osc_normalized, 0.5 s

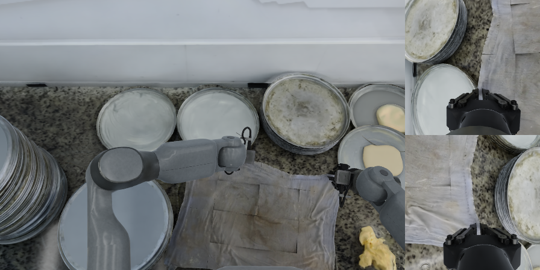R 509 -433 116, 41 5 -91, 91 -12 41, 10. L 565 -95 133, 35 -22 -91, -92 10 -38, 10. Camera 72 34 1268, 46 0 -89, 1 -100 0

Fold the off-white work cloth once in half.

[-0.011, 0.001, -0.161, -0.025, -0.130, -0.003, 0.90, -0.009, 0.004, -0.165, -0.019, -0.165, 0.005, 0.91]
